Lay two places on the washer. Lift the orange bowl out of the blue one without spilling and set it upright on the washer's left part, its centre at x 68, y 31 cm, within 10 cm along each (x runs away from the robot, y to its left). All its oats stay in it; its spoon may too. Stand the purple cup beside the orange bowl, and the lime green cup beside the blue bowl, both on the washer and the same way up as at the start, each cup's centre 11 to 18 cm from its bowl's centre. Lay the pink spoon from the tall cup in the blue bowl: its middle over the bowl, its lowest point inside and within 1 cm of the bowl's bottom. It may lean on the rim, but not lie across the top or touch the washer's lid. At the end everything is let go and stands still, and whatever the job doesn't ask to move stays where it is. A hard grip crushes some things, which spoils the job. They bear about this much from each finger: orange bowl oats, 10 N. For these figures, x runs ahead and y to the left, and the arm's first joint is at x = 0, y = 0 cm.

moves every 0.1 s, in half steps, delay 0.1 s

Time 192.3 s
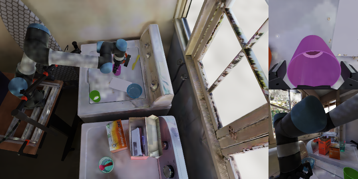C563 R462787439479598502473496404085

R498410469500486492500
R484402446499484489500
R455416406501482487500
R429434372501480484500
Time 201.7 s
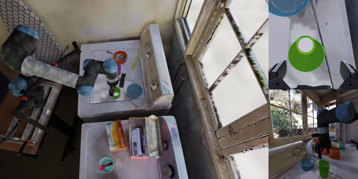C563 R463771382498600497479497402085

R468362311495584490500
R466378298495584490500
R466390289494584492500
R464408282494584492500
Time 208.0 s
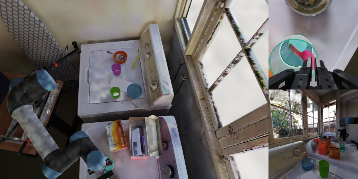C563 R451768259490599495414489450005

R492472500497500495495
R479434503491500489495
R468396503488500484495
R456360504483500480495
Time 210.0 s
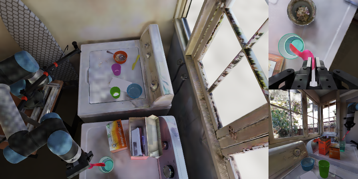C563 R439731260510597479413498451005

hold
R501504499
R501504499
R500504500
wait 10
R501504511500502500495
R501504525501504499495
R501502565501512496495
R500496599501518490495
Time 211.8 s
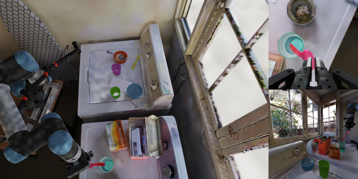C563 R438732261509597480413498451005

R499490644499524486495
R498486679500530482495
R498486703499534480495
R498486718500536479495
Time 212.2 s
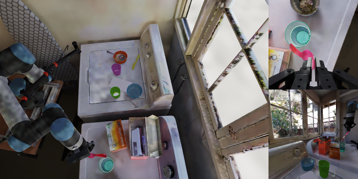C563 R438733275511597479408502460005

R497486725499536477495
R495486727500538476495
R497488728500538476495
R500488728500538476495
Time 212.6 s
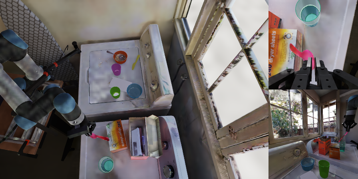C563 R438733302516596478404510474005

R508494728500538476495
R514498727500538476495
R524504725500538476495
R533510723500538476495
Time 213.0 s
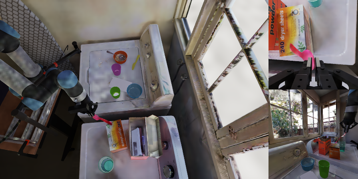C563 R440733328520595475402518490005

R545516720500538476495
R554522715500538476495
R567528710500538476495
R578536707500538476495
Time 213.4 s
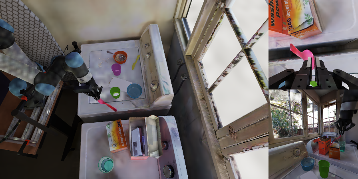C563 R445736354524593472404527505005

R589548701502538477495
R598554696502536477495
R604558693502536477495
R609560690502536477495
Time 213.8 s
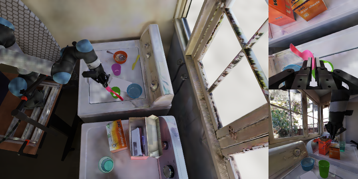C563 R455742378528590468409535520005

R613572679502538477495
R617584669502538477495
R611600631502536477495
R602614596500532479495
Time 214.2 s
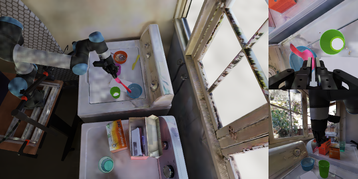C563 R468750399530588463416543534005

R580602558500526482495
R558586531502520486495
R538556515501512490495
R523532507501508493495
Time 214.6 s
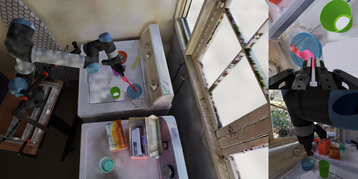C563 R478763408532586460424548544005

R513516504
R507506504
R504500504
R504498504
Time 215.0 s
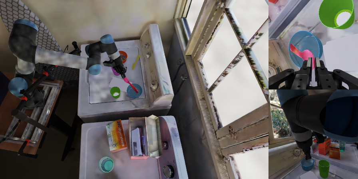C563 R480766408532585459426550546005

R504498504
R503498503
hold
hold
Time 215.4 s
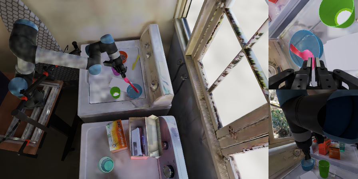C563 R480766408533585459427550546005

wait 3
R499514499
R500528500
R500562500
R499592499
R497598500
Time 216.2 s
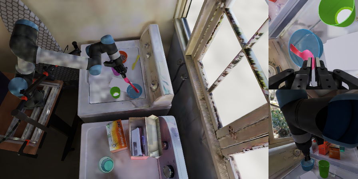C563 R480769408533585459427550546005

R496592499
R496568499
R496546499
R496528499
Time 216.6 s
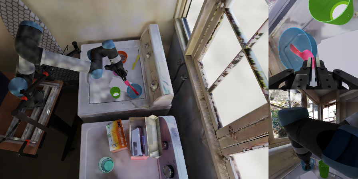C563 R481779408533585459427551546005

R496516499
R496510499
R497504500
hold
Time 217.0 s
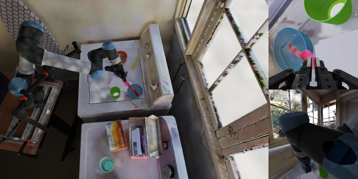C563 R480782408533585459427550546005

hold
hold
hold
R500496500
R500496500
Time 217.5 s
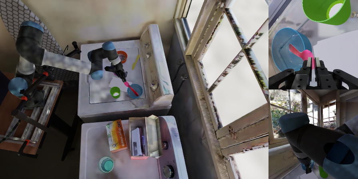C563 R480782408533585459426550546005

R503494500
R503494500
R503494500
R503496500
R500496500
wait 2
R500496500500500500530
R499496501500500500530
R496488504500500500530
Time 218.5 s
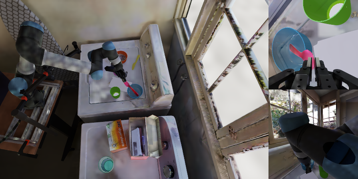C563 R480782408533585459426550546005

R492480509500500500530
R485450519500500500521
R476424530500500500506
R480386522
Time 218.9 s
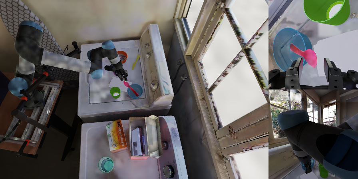C563 R479780409532585459426550546035

R484356515
R492346503
R497346497
R500372494
